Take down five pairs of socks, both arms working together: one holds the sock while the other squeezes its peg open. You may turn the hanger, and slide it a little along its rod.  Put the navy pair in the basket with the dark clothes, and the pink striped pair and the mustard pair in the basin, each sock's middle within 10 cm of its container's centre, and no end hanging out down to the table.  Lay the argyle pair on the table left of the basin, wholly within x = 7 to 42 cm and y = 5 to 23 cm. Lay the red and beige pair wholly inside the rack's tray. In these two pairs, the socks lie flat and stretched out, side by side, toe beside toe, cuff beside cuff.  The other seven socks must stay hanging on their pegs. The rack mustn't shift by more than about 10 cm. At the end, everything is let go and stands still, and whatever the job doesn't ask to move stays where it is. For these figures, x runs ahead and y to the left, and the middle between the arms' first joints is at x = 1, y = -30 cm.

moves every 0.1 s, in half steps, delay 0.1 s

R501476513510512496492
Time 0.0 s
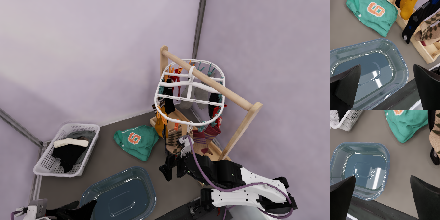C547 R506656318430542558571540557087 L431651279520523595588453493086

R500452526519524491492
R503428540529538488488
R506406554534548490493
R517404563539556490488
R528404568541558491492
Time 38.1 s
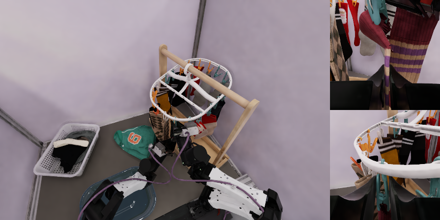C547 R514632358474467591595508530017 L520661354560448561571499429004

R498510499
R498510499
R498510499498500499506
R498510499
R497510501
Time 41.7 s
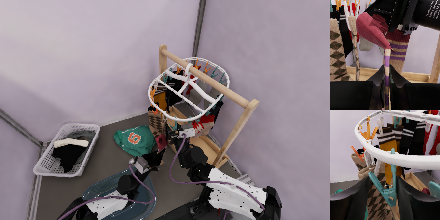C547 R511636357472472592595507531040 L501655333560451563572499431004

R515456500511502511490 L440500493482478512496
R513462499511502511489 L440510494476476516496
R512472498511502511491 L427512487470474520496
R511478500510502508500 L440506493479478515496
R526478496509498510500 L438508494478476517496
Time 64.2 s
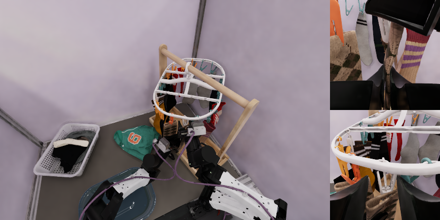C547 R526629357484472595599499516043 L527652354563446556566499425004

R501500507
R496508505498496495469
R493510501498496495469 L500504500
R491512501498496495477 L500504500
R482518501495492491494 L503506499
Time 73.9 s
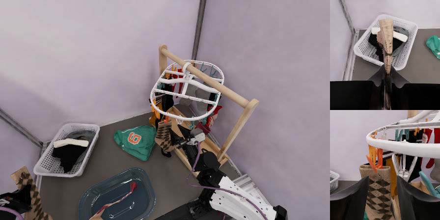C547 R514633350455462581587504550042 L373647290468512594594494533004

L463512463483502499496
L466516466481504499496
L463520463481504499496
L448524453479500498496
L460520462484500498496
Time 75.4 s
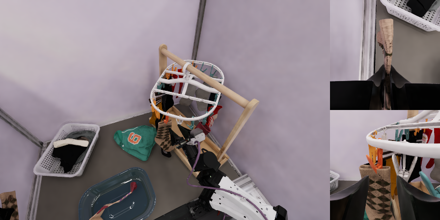C547 R514633350455462581587504550042 L349676277470559575592496539004

L476592512463496491496
L472596514464496492496
L476574510473496493496
L475572509474496494496
L473572513474496496496
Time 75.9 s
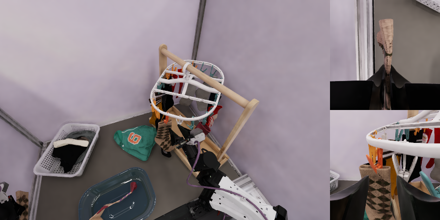C547 R514633350455462581587504550042 L346692280475574562592497540004

L472584521471498492496
L478564517478498495496
L476556516480496496496
L472540516483494499496
L473544523481496499496
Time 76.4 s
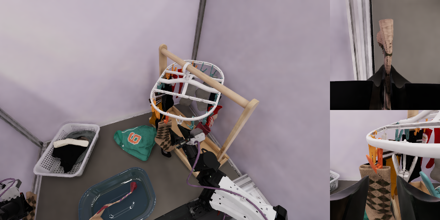C547 R514633350455462581587504550042 L344706282481585550592497540004

L476536522483496499496
L477524519487496501496
L476514516490496502496
L476512516490496502496
L480512516491496501496
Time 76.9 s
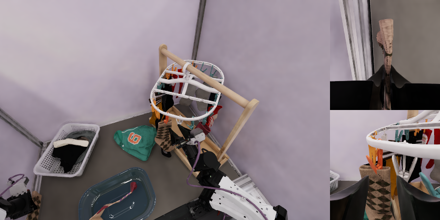C547 R514633350455462581587504550042 L342714284484590541592498540004

L485512515493498501496
L485508515493498501496
L486508514493498501496
L485508515493498501496
L488504512
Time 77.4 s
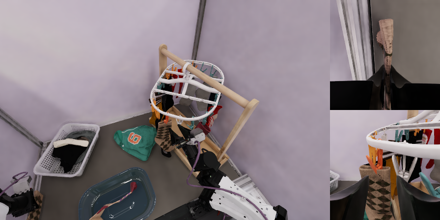C547 R514633350455462581587504550042 L341717285485592537592499540004

L489500511
L490496509
L490492509
L490494509
L490494509
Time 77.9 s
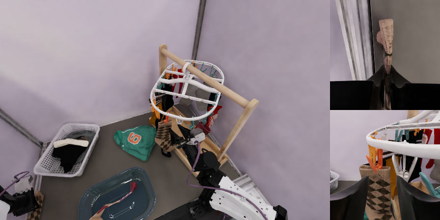C547 R514633350455462581587504550042 L341718286485592536592499540004

L492494508
L498498504
hold
hold
hold
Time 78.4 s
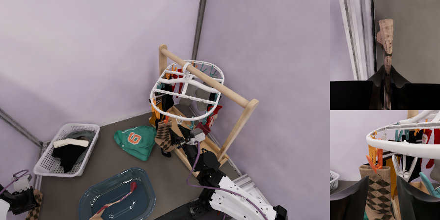C547 R514633350455462581587504550042 L339717287483592536591500541004

hold
L510468491510498502496
L518434482520496508496
L526402474530496512496
L533380468537496515496
L534380466541496515496
L539396469538498512496
L547408470538498507496
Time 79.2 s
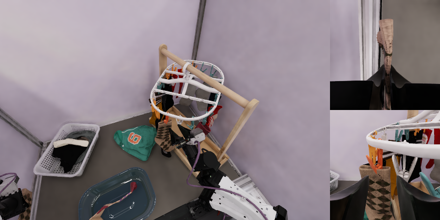C547 R514633350455462581587504550042 L342696282470580552589504545004

L546408472538500507496
L531468489520500500496
L514528504502502490496
L502582516488504482496
L494608519479502478496
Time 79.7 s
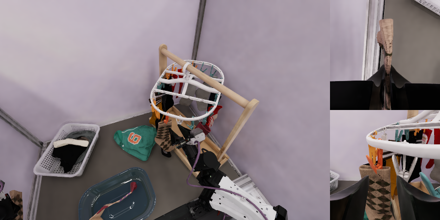C547 R514633350455462581587504550042 L344687280466573559588503547004

L486606518476500484496
L481586514478498491496
L479574515479498493496
L478560512482498497496
L476548516485498500496
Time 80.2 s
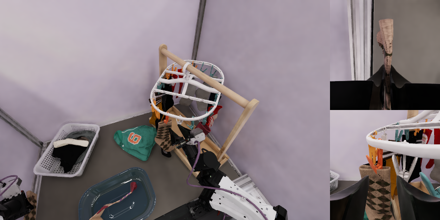C547 R514633350455462581587504550042 L344708283480587545589496545004

L477528514490498502496
L477518514492498503496
L478514512494498504496
L482514512494498504496
L487516510495500502496
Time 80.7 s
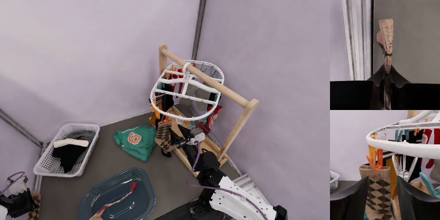C547 R514633350455462581587504550042 L342714285482590539589498546004

L488514508495500502496
L485512509495500502496
L487512510
L490510509497500501496
L493506506
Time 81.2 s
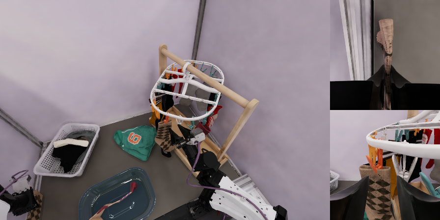C547 R514633350455462581587504550042 L341717286483592535589499546004

L491500505
L492496503
L492496503
L494496504
L495496502
L495498502
L495498502
L495498502
L497498501
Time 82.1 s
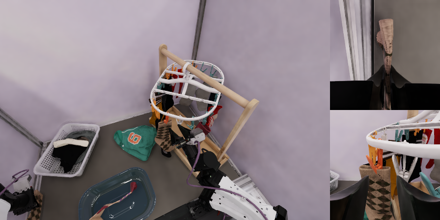C547 R514633350455462581587504550042 L340717287483592535589499546004

hold
hold
hold
hold
L500500500498500499514
L500500500498500499509
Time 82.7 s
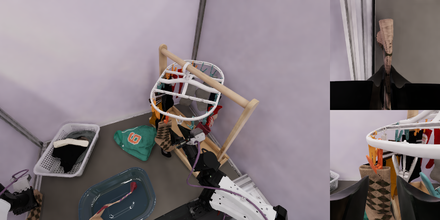C547 R514633350455462581587504550042 L340717287482592535589500546005

L500500500500500500508
hold
L503502499
L503502499
L503502499
L503502499
L503502499
L517504505498500499514
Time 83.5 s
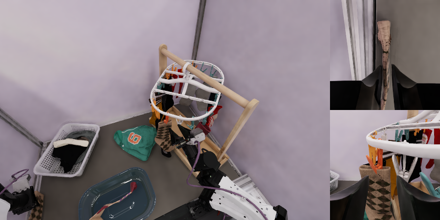C547 R514633350455462581587504550042 L340717287482592535589500546013

L530504512498500499514
L541508521499498497520
L548512526502496496511
L545512527504492495514
L541510532506490496507
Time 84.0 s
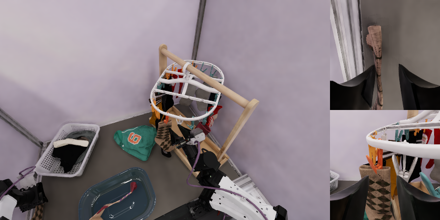C547 R514633350455462581587504550042 L346720291485593534589498545039

L537508535506490496511
L537510535507490494507
L527520524506492496505
L518530510503492497500
L509540499501494498500
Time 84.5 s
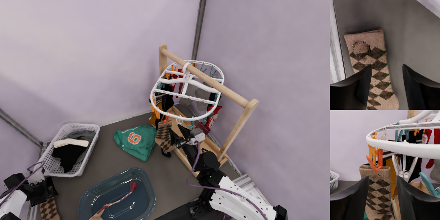C547 R514633350455462581587504550042 L352722298486592537588494548049

L505544498
L504538500
L505528498
L505488498
L506454496
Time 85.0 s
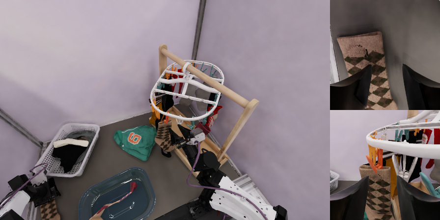C547 R514633350455462581587504550042 L352726298486592537587494549049

L518424494506500502500
L526394494512500507500
L550376490526502515500
L570372488535504519500
L593386480542508520500
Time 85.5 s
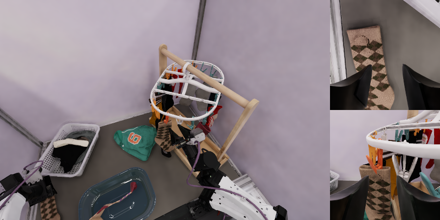C547 R514633350455462581587504550042 L356708297479587545588496548049

L598398482544508520500
L594402487547508522500
L589400494549508523500
L586400497551510523500
L586402497550510521500
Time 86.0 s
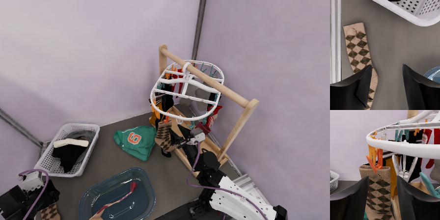C547 R514633350455462581587504550042 L372690293470569566590498543049

L589414509548514516500
L592424519546518510500
L586446533542522504500
L576460540536522502500
L558470542529518499500
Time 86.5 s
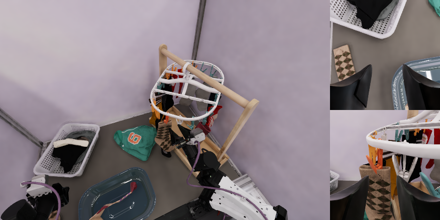C547 R514633350455462581587504550042 L393673296478541588597496526049

L556468543529518499500
L557462545532518500500
L554464542532518500500
L558458543535518499500
L559454546537518500500
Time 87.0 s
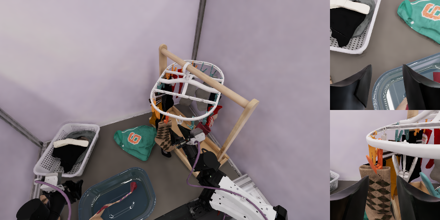C547 R514633350455462581587504550042 L407668303494529596599492509049

L556456543535518499500
L560452544535520499500
L557450545537518500500
L556454543535518499500
L562456543535520499500
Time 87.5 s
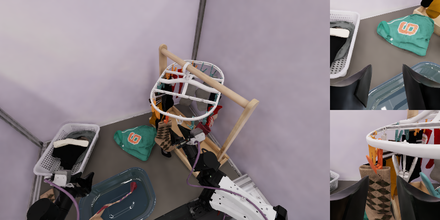C547 R514633350455462581587504550042 L421662310511512599599492490049

L561454545536520498500
L558452542536520498500
L563448541538522496500
L566444538540522497500
L568448535538524496500
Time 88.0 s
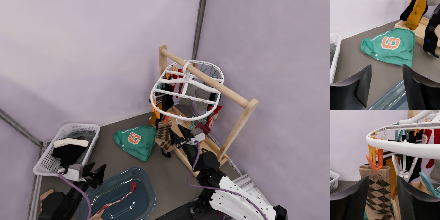C547 R514633350455462581587504550042 L433657319525498597597494475049

L574454535536526496500
L573456537537526494500
L578460537536528491500
L580464537533528488500
L580464536534530486500
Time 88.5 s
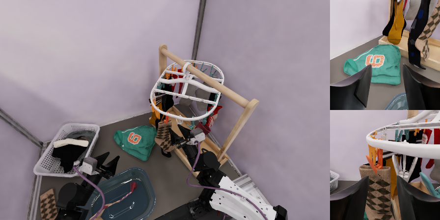C547 R514633350455462581587504550042 L446655327539486591592496460049

L583460535535530484500
L564452524532524485500
L564438522533524483500
L566430523536524482500
L579438533536528480500
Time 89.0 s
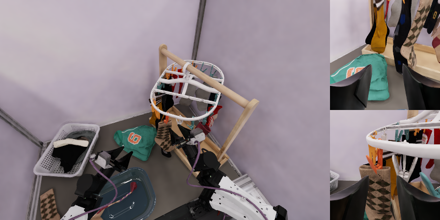C547 R514633350455462581587504550042 L461657336552475581583495445049

L565456525528524484500
L564458522527524483500
L565450521529526482500
L575448527532528481500
L563462520526524485500
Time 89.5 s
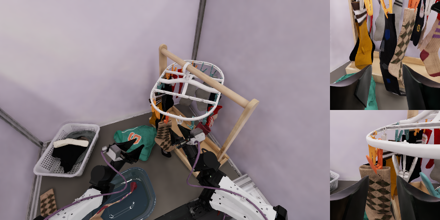C547 R514633350455462581587504550042 L475656345561463570574495432049

L553468513521522487500
L544462508521520487500
L542460509521518487500
L538472507517516490500
L531480504515514491500
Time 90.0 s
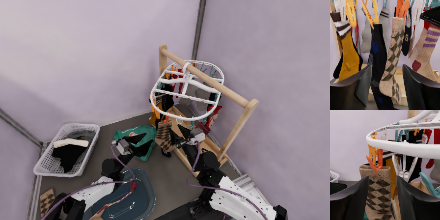C547 R514633350455462581587504550042 L485655350567455559565496424049

L523480501512510492500
L520480500512510492500
L520480500509508493500
L519482501509508493500
L519484501509508495500
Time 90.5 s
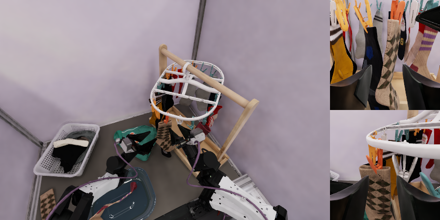C547 R514633350455462581587504550042 L489654352568451554561498421049

L515486500509506495500
L510488498506504496500
L507488494506504496500
L502486494506502496500
L502486494506502496500
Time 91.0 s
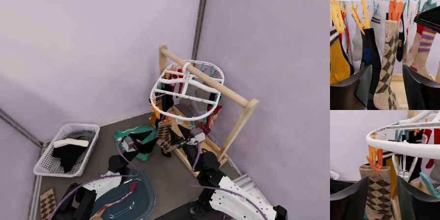C547 R514633350455462581587504550042 L490654352569450552559498419049

L502488496
L502490496
L502494496
hold
hold
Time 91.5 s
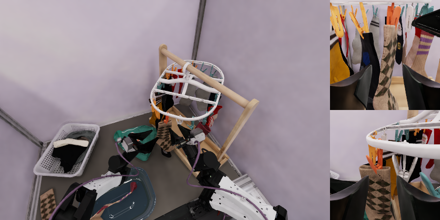C547 R514633350455462581587504550042 L490652351569447550559499419049

hold
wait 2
R492494499 L522500516
R483490499499502502500 L542498528
R476484501501504503500 L558500542
R474476500503506503500 L560508549495498502500
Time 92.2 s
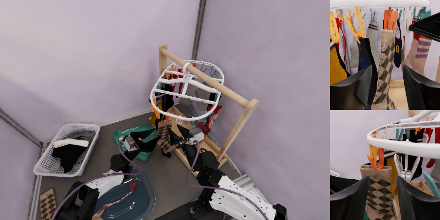C547 R511634351454464581586504551042 L496650353569445546556501417049

R480472516505508504500 L552516556492494503500
R487468525507510505500 L547518559491492505500
R494470524506508507500 L532520548490490504500
R494474526506506507500 L514520534490490504500
R498474530506504507500 L501520524491490505500
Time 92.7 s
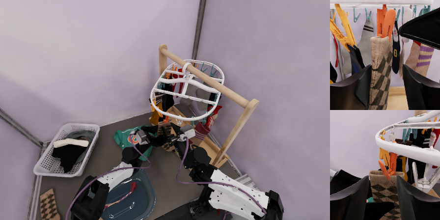C547 R505633354455466582587503549042 L506650359570445546555500416049

R500470532508504508500 L493516521494490504500
R496474526506502507500 L494514519494492504500
R490474518506496507500 L495512517495492502500
R491472511507494509500 L494512515495494502500
R493472512507494509500 L495508511497494501500
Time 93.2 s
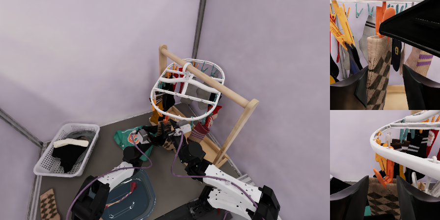C547 R504634361458467585589501545042 L506651361569447549557499418049

R494472508507494509500 L497506507
R494470504507496509500 L498504504
R497472501507496509500 L497502501500500500460
R499474497507496509500 L498500499500502500460
R502474496507496509500 L499498497500502500462
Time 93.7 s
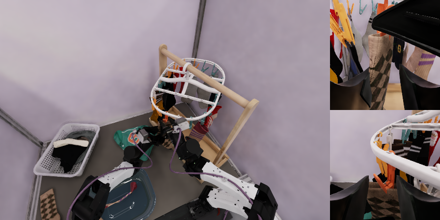C547 R503633363458467584589502546042 L505653362569448551559498419011

R502476494505496509500 L502496496502502501489
R502478496506496507500 L502496496502502501495
R502480496504496506500 L502496496500502500495
R502482496504498506500 L500496496500502500495
R502488496 L502496496
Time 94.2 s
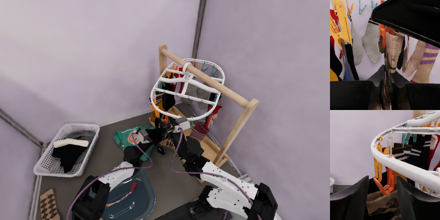C547 R503631363457464583588504547042 L505653362569448551559498419005

R502494496 L502496496
R501494498 L502500496
R501494498 L502502496
R501496498
R501494498
R501496498
R503496499
R503496499
R503496499
R503496499
R503496499
R504498500
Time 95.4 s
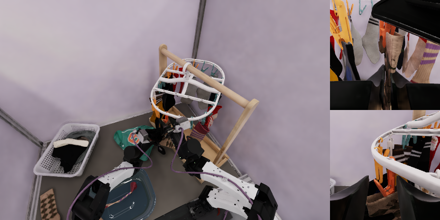C547 R503631362457464583588504547042 L505652362569448551559499419005

hold
hold
hold
L500504500
L500504500
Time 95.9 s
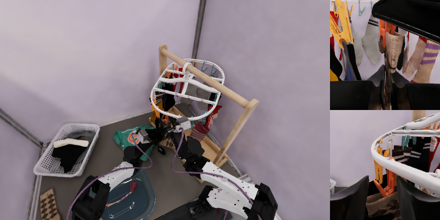C547 R503630362458463583588504547042 L505652362568447550559499419005

L500504500
L500506500
L500506500
L500506500
L500506500
L500506500
L500504500
L500506500
L499506502
L499506502
L501506503
L502506501
R498506506 L502506501
R496508509 L502506501
R496508509 L502506501
R496508509 L502506501
R497508507501500498470 L499504502
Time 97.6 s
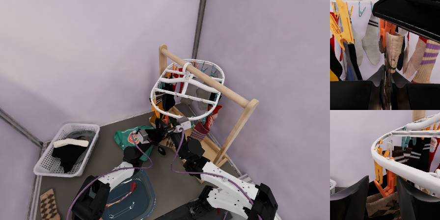C547 R503630362458463582588505547042 L505652362568447550559499419005

R499508508501500498470 L502504501
R498510506499500497479
R486510496500494496492 L499494502
R488510497500494496492 L496478500506498496495
R488510497498494495492 L494474500509498495495
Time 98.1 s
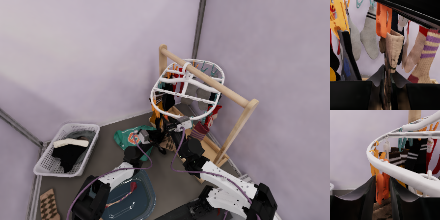C547 R504630364460462583589506545020 L506656362571451552558497418005

R490510498498496495490 L496474498509498495495
R490510498498496495490 L496474498509498495495
R490510498498496495490 L496476498509498495495
R492510499498496495490 L496476498509498495495
R494510500 L496480498506498496496
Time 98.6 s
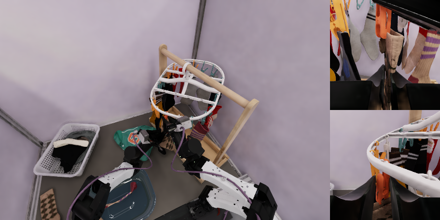C547 R504630364460461583589506546020 L506655361570450551558498418005

R494510500 L497486501
R492510499 L497490501
R492510499 L497490501
R494510500 L497492501
R494510500 L497492503
R494510500 L497492501
R494510500 L497494501
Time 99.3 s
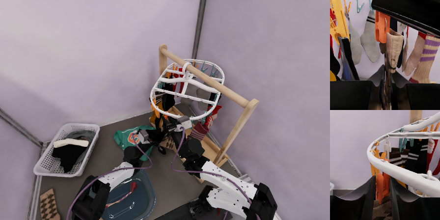C547 R504630364459461583589505546020 L506653361569448550558499418005

R496510500
R496510500 L501512503
R496508500 L502512501
R496508500 L502512501
R496508500 L502512501
R496508500 L502512501
R496508500 L502512501
R496508500 L502512501
R496508500 L502512501
R496506500 L502512501
R498504499 L502510501
L500510500
L499510502
